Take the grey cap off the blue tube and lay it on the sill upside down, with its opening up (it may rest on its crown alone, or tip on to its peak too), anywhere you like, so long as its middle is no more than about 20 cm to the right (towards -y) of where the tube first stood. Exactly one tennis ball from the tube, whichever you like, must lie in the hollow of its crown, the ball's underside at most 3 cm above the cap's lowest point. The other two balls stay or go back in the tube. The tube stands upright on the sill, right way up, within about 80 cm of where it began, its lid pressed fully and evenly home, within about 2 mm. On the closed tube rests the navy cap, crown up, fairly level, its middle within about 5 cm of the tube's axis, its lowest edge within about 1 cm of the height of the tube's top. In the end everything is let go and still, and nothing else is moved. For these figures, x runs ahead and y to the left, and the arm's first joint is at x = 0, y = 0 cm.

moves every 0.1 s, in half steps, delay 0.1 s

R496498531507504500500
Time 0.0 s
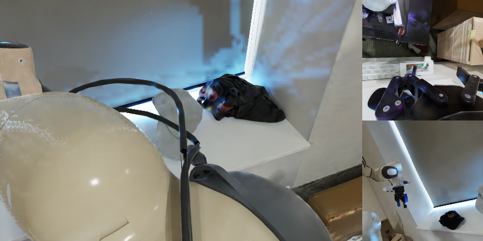C541 R420650346483595472410474465088e502558271

R493494560513510499500
R490492587517514499500
R496492603519516496500
R501494611519516493500
R504496613517518492500
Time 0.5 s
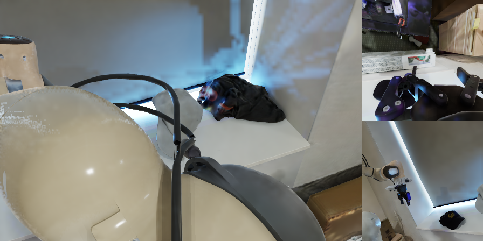C541 R419649356481596481409475468088e501557273

R504496616518518491500
R504496616518518491500
R504496613518518491500
R501496614518518491500
R501496614517518492500
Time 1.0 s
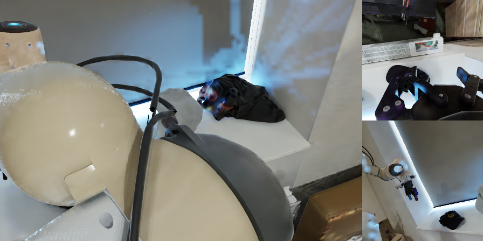C541 R421649375483598494405482475088e495555280

R502496612517518492500
R504496613517518492500
R504496616518520491500
R504496616520520492500
R501496592514516493500
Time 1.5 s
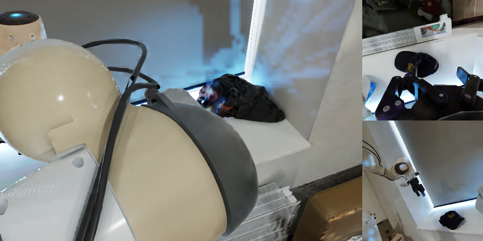C541 R422649393486599507402488484088e490554288

R505496590516516494500
R509494595516518494500
R512494602519518493500
R517494608520520492500
R520496610522522493500
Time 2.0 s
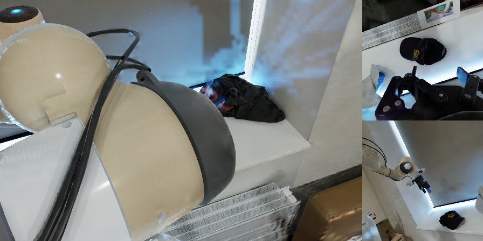C541 R425649408491598518401492494088e487554295

R518498596519520493500
R522498597522522493500
R528496598524524492500
R523494580521520494500
R531500576521522494500
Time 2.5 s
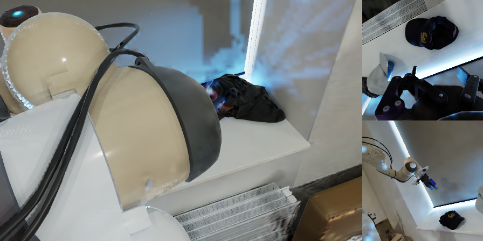C541 R430650424499595531400497506088e484554303

R540502577522524493500
R552504578526528491500
R560506576528530490500
R567504569528530490500
R573502560528530490500
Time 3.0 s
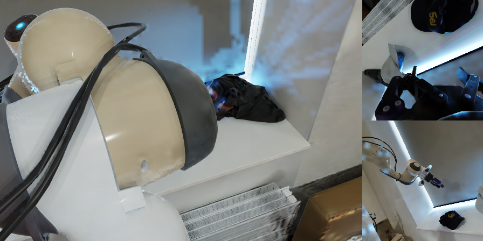C541 R440652436511589543402501522088e484555308

R578498552529532488500
R583494548532532488500
R562494537526524493500
R563490532526524493500
R561488531524522492500
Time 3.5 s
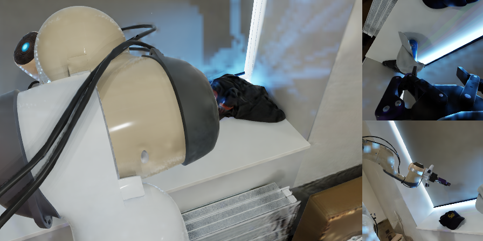C541 R454652444526579555408503540088e484555312

R564488531524522492500
R550490522517518492500
R545492518516514491500
R541492518516512491500
R541492518516510491500
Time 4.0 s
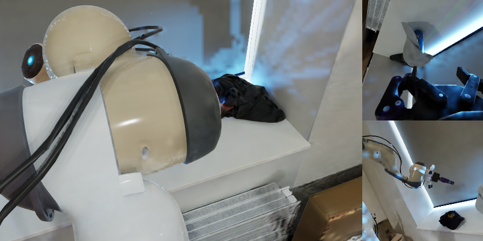C541 R463651449536570561413500550088e485556313

R538494516513510492500
R536494514511508491500
R532494514510508492500
R530492513510508492500
R531492516510506492500
